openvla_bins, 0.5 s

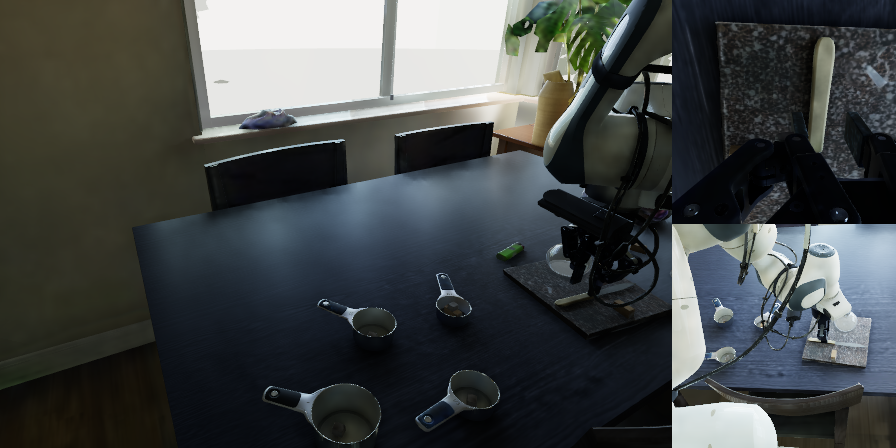R 448 106 750, 0 88 47, -37 -44 82, 32. Camera 483, 0 -89 -45

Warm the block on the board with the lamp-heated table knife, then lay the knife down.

128 135 131 128 128 128 93
